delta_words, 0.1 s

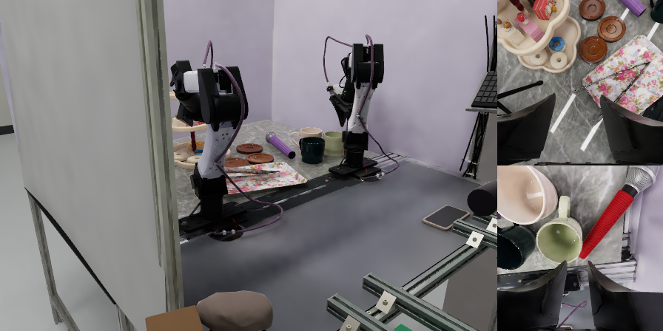R 380 449 1634, -21 92 32, 87 2 49, 36. L -150 372 1338, 22 55 81, 94 8 -32, 72. Camera 583, 0 36 93, 100 0 0

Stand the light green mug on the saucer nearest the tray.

R right 5 down 4 away 2 cw 1 tipright 1 close 1 L left 29 up 18 near 50 tipaway 6 cw 9 tipright 7 open 12
